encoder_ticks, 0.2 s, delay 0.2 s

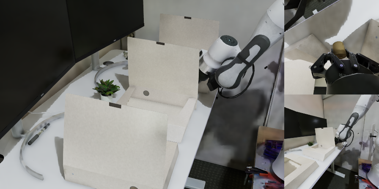R joints -22 -8 -2 -156 -15 180 16, 486 -189 37, 47 -21 -86, 39 92 -1, 52. Camera 242 1088 745, 30 -81 -50, -94 -35 1
1793,1957,2030,269,1873,4099,2225,52

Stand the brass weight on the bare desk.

1778,1961,2043,263,1861,4110,2235,69
